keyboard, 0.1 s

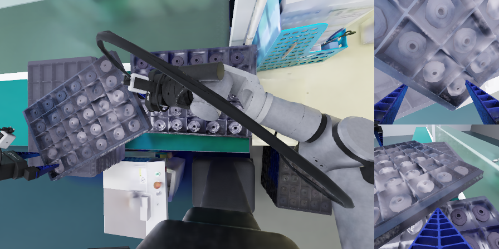R -266 483 107, -93 36 12, 13 1 99, 0. L -614 467 -135, 20 98 2, 94 -18 -30, 103. Camera 721, -20 98 -1, 98 20 0

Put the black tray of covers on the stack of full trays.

-
